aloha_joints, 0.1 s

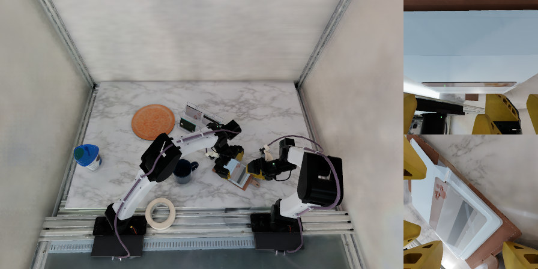R joints -10 89 34 -40 -42 -8, 206 -231 29, 7 66 -75, -8 -74 -67, 49. L joints -53 137 110 -50 31 -113, 228 -158 37, -32 -46 -83, 82 -57 0, 93. Camera -160 16 970, 51 -3 -86, -2 -100 2
[-0.923, 2.400, 1.926, -0.872, 0.549, -1.964, 1.00, -0.176, 1.548, 0.592, -0.696, -0.735, -0.142, 0.53]

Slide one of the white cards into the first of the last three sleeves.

[-0.911, 2.387, 1.885, -0.840, 0.575, -1.964, 0.67, -0.174, 1.553, 0.594, -0.703, -0.720, -0.153, 0.54]
